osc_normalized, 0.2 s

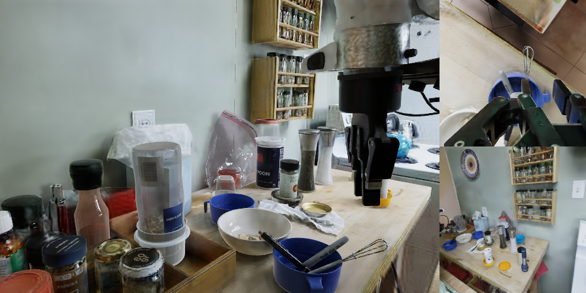R 220 306 166, -6 -5 -100, -56 83 0, 32. Camera 104 736 306, 67 -72 -19, -73 -68 1

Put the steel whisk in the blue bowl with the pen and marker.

done
